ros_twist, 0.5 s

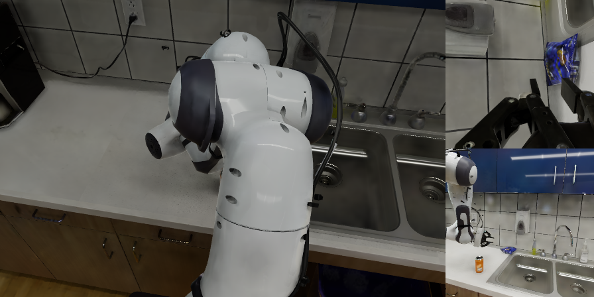R 721 98 368, 81 -50 -31, -34 3 -94, 30. Camera -115 8 1115, 67 11 -74, 16 -99 0

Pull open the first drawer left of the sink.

twist: {linear: {x: -0.101, y: 0.105, z: -0.018}, angular: {x: -0.03, y: 0.03, z: -0.08}}
gripper: {position: 0.030}
